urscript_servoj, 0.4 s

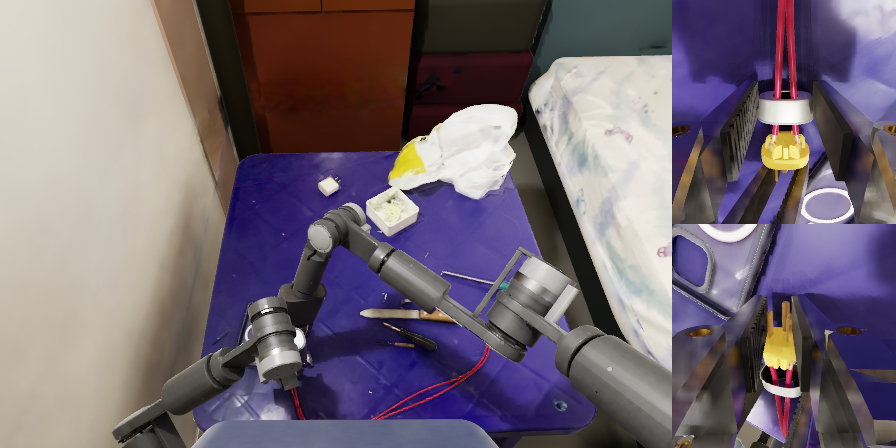R joints -31 110 35 -42 57 88 30, 404 139 29, -20 30 -93, 31 -88 -35, 15. L joints 52 100 -32 -101 -29 126 88, 347 122 24, 7 2 -100, -33 95 0, 34. Camera 12 -4 957, 62 3 -79, 0 -100 -3
servoj([-0.5412, 1.9169, 0.6176, -0.7393, 0.9920, 1.5344, 0.5296]) # right
rq_move(205) # right
servoj([0.9057, 1.7434, -0.5577, -1.7695, -0.4999, 2.1953, 1.5413]) # left
rq_move(138) # left

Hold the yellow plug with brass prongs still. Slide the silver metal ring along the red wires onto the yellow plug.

servoj([-0.5408, 1.9163, 0.6169, -0.7368, 0.9937, 1.5340, 0.5314]) # right
rq_move(255) # right
servoj([0.8838, 1.7232, -0.5437, -1.7703, -0.5364, 2.1796, 1.5237]) # left
rq_move(255) # left
